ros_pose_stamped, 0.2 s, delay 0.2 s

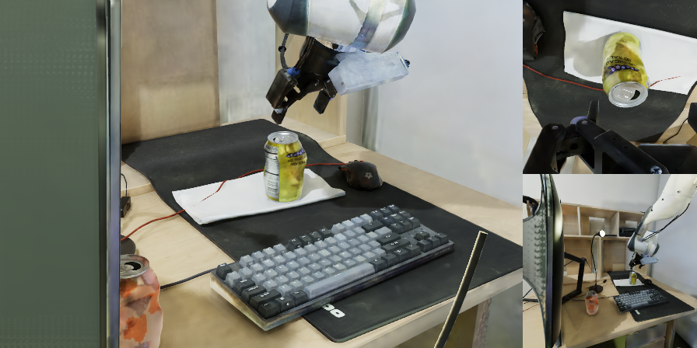R 684 53 176, 50 5 -87, -14 99 -3, 88. Camera -197 609 484, 81 -45 -37, -48 -87 0
pose: {position: {x: 0.6838, y: 0.0531, z: 0.1764}, orientation: {x: -0.070, y: 0.963, z: 0.005, w: 0.259}}
gripper: {position: 0.0879}

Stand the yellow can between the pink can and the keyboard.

pose: {position: {x: 0.6938, y: 0.0500, z: 0.1773}, orientation: {x: -0.068, y: 0.963, z: 0.019, w: 0.259}}
gripper: {position: 0.0883}
